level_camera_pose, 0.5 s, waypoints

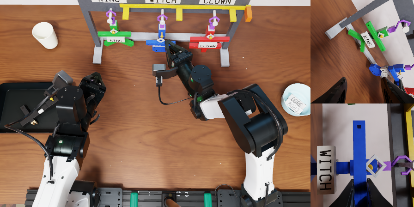R 42 739 471, -49 -3 87, 2 -100 -2, 13. L -180 688 320, 7 44 90, 52 -78 34, 40. Camera 892, 0 94 34, 100 0 0
R511685368451497587502400498013 L455672330507544590552422534040

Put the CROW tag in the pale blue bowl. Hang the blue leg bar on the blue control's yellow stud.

R511686369451499587501400499000
